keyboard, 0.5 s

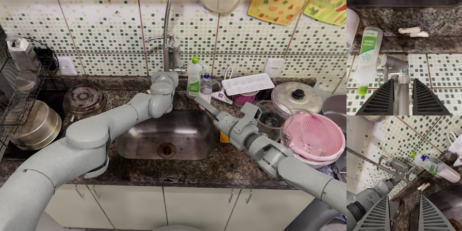R 90 769 655, -53 24 81, 53 84 10, 68. L -50 811 873, 1 48 88, -100 -1 2, 44. Camera 1030, -2 79 62, 100 3 0

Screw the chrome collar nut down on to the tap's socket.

R> z2 L> w1 x9
